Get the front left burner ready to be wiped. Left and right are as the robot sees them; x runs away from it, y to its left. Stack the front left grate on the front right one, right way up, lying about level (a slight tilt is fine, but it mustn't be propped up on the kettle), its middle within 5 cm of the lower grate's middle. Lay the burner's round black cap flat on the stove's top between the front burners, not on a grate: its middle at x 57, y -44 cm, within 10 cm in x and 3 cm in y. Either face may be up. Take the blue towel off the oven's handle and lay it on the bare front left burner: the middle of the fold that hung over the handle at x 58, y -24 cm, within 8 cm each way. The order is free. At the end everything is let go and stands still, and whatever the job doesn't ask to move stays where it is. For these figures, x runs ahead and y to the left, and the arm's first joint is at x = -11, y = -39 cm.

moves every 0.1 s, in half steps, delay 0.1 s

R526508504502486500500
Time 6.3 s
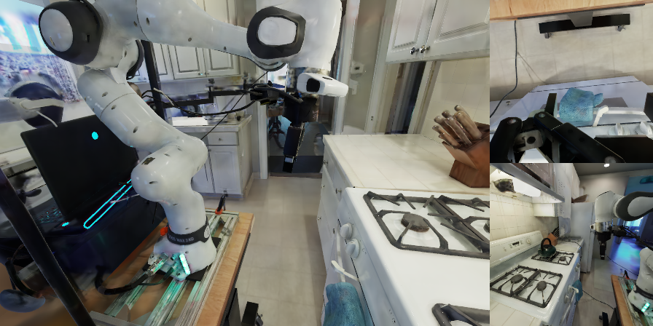C524 R523556360482598493531513594086e418477381

R551518510504470498500
R591530515506450498500
R619538521508436499500
R639542521508426499500
R647544519508422501500
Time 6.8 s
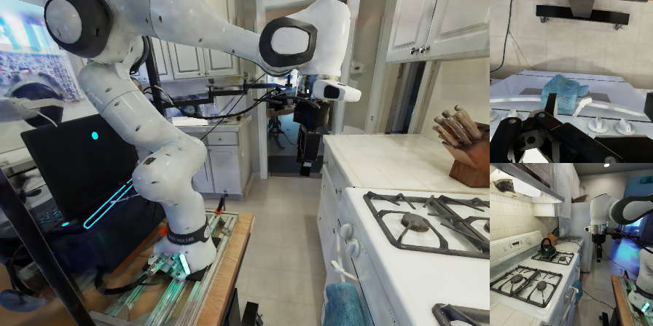C524 R536562363487599492504508600086e427474378

R651544518508420501500
R653542516508420501500
R653542516508420499500
R653542516506420498500
R655542516506420498500
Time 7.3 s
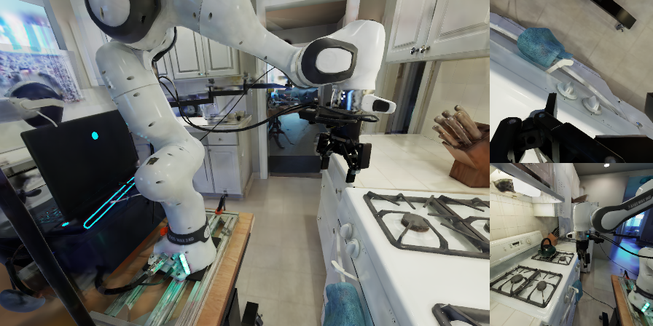C524 R561571368492599493456503590086e451471373

R655542518506420496500
R657542518508420497500
R657544516508420497500
R653544516506420496500
R653544518506420496500
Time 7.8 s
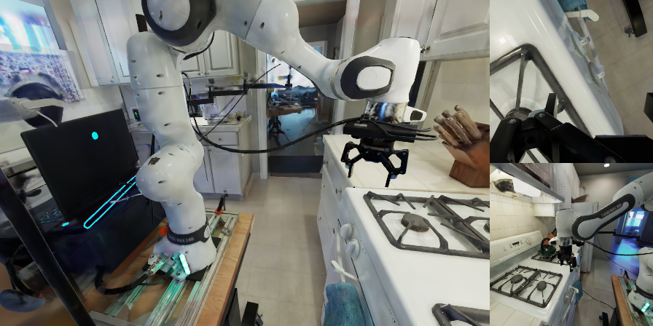C524 R586579373497600497418499557086e474474370

R639548517506422496500
R629550518506426496500
R605568514504448496500
R584584509502470496500
R558580503500484496500
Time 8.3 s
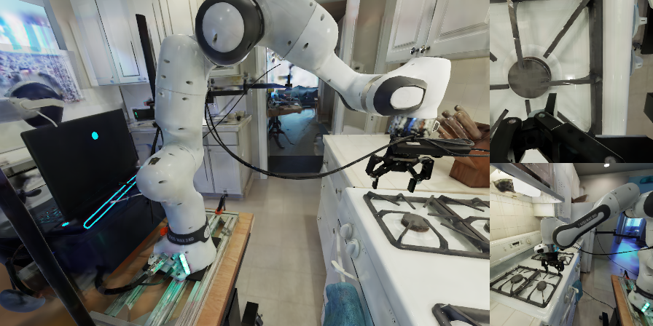C524 R605591376499600500403498523086e493483369

R538570499498490498500
R526538498498494496500
R520512498498496496500
R518494497498496496500
R516488497498496496500
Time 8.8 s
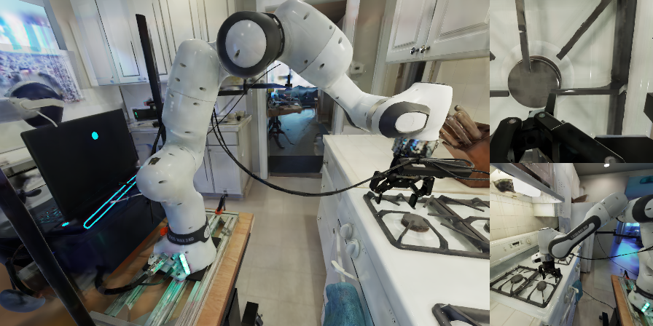C524 R608601376498600501402498521086e500487368

R514490497498496496500
R510492497
R508494497
R506496496
R504498496
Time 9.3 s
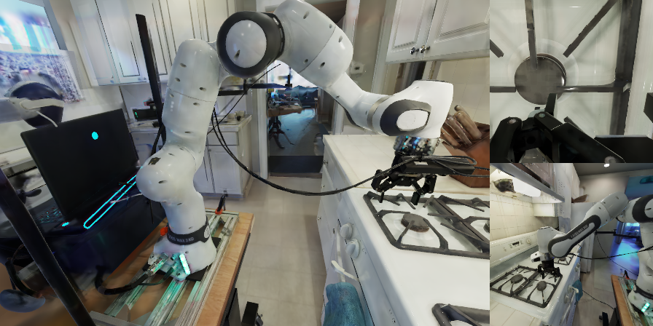C524 R609600376499600500402499519086e500487368

hold
hold
hold
hold
hold
hold
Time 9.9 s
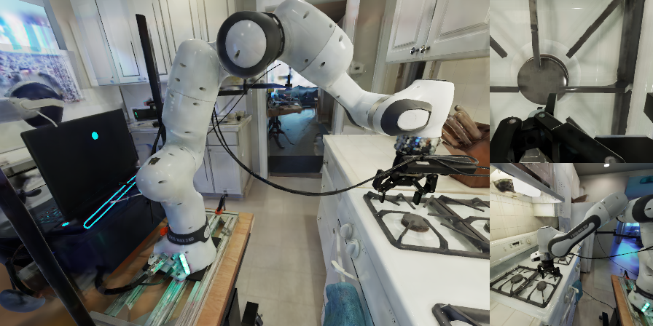C524 R610600376500600500402500519086e500488368

hold
R500514502
R502522500
R502524500
R500524500
R500522500
R500520500
R500516500
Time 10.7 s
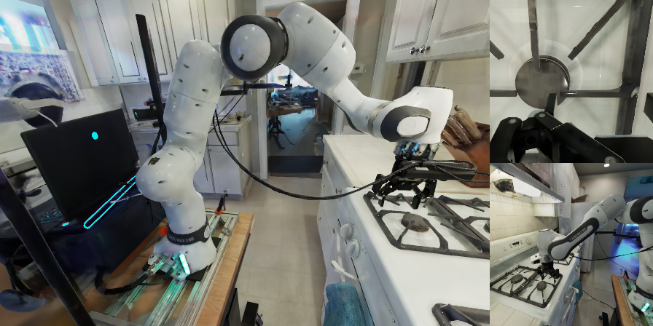C524 R610604376500600500402500519086e502489368

R500518500
R500518498
R498516498500504500500
R498510498
R498506500
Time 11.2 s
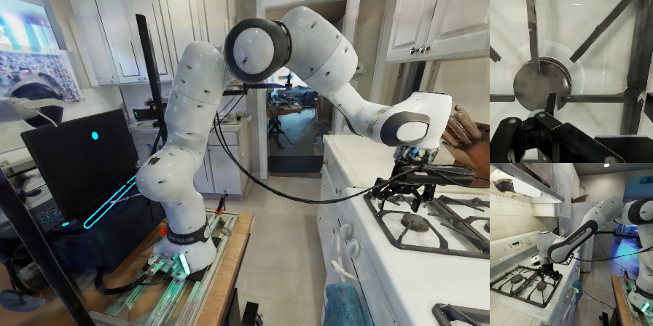C524 R610607376500600500402500519086e503490368

hold
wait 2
R496504502
R494510502
R494514502
R492516503
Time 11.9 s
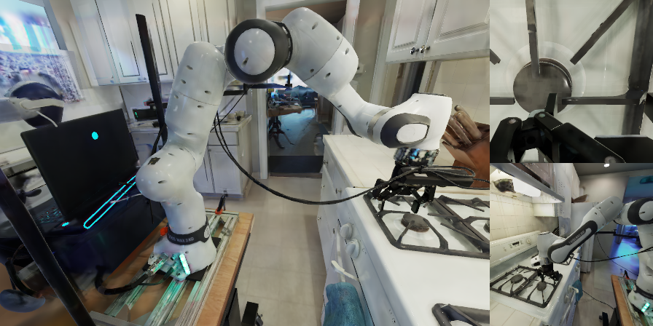C524 R611607376500600500402500519086e503490368

R492518501
R494518502
R494512502
R494508500
R494504500
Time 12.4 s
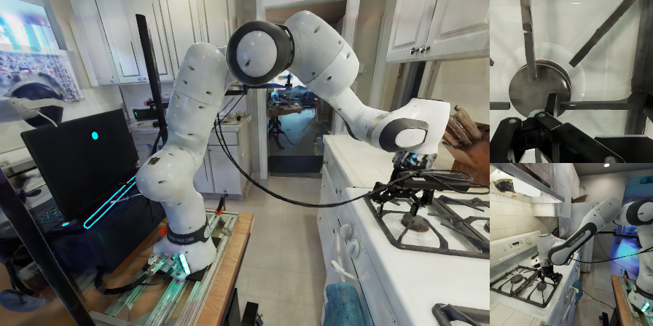C524 R610610376500600501402500519086e504491368

R494502500
R494502500
R494502500
R494500500
R496500500
R496498500
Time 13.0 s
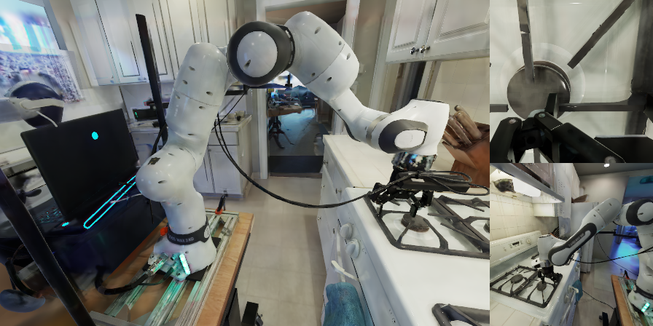C524 R610611376500600501402500520086e504491368

R498496500
R498496500
R498496500
R498496500
R498496500
R498496500
R498496500
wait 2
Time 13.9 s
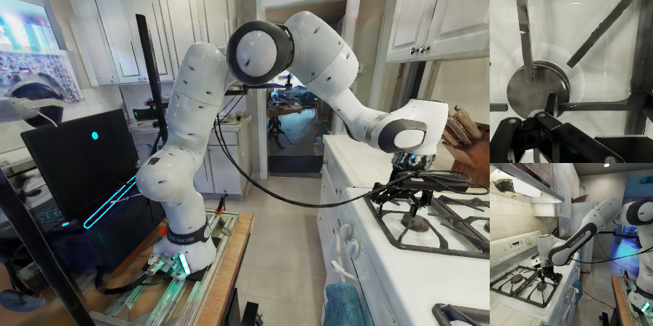C524 R610610376500600500402500520086e504491368

hold
hold
hold
R500502500500500500460
R500500500500500500460
R500500502500500500460
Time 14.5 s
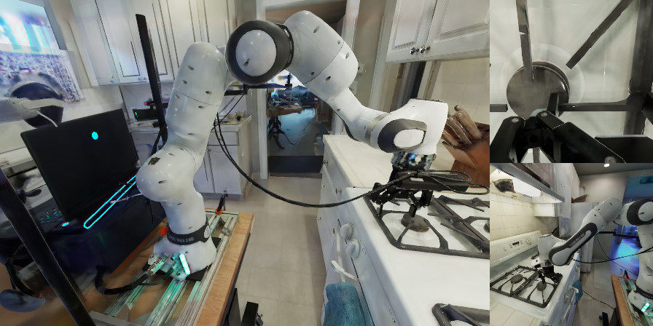C524 R610610376500600500402500520081e504491368

R498502502500500502460
R498502502500500502460
R498502502500500502460
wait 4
R496480502
R496460502
R494428500
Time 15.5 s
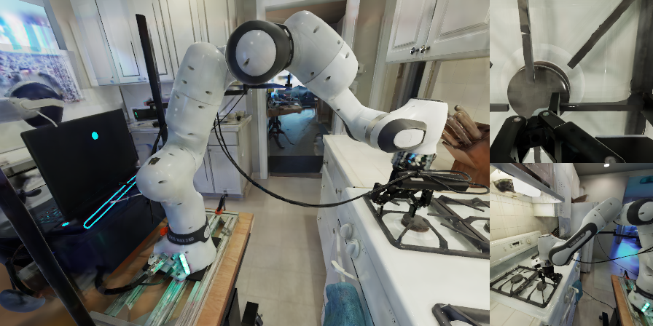C524 R610610376500600500402500520081e503490368

R492398497
R493384485
R500372474501500492490
R510388477503500490490
R516410481503498488490
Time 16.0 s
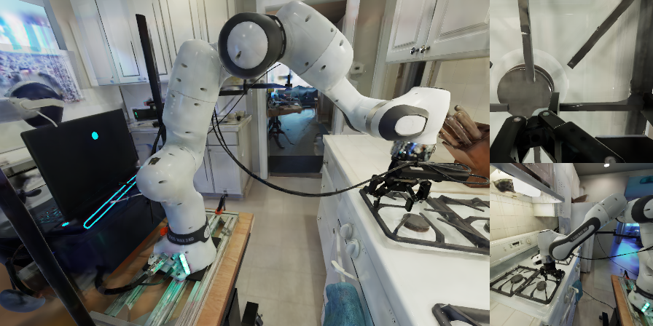C524 R605601374495600498402496521081e500487368

R517432489505498488490
R519448493505496490490
R518452495505496490490
R520450496505496490490
R520452498505498490490
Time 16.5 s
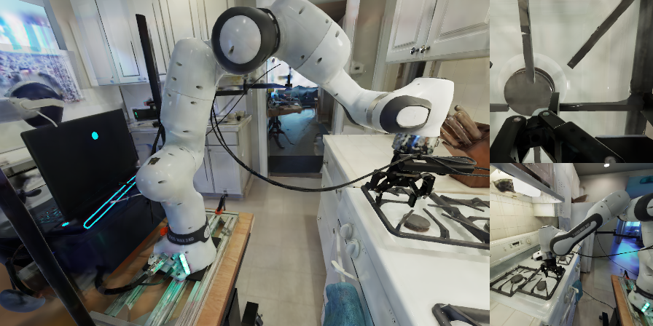C524 R605597373496600498402497521081e497485368

R516460501505498492490
R512476505504498494490
R508494507
R504508506
R504512502
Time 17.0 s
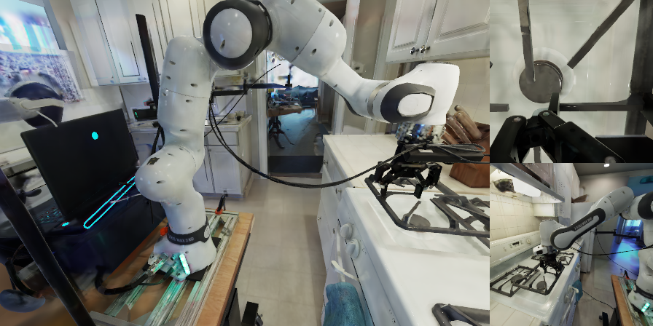C524 R607591373500600500402500519081e494484367

R504514500
R504512498
R504510498
R506504500
R506500500
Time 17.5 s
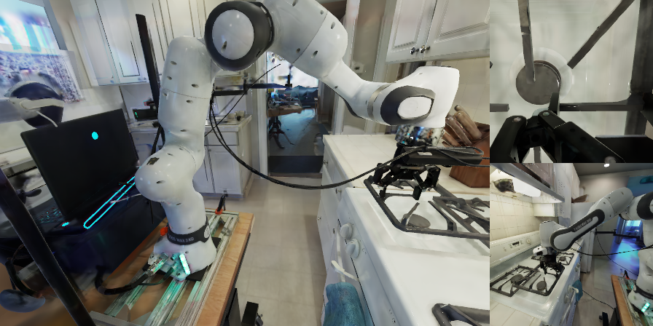C524 R606593373499600500402499519081e495484367

R508496501
R506496500
R504496500
hold
hold
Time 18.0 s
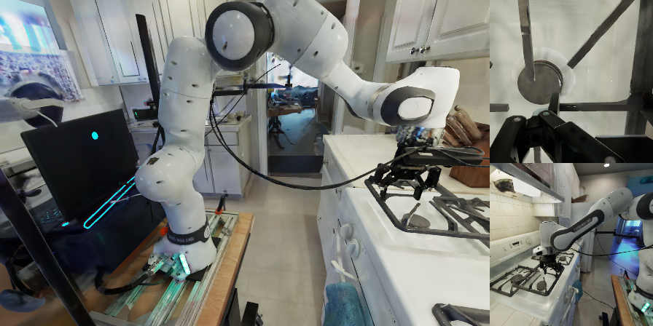C524 R607592372500600500402500519081e495484367

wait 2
R492500477
R481500454
R466500417
R453500388
R436500367
R425496358
R419494359
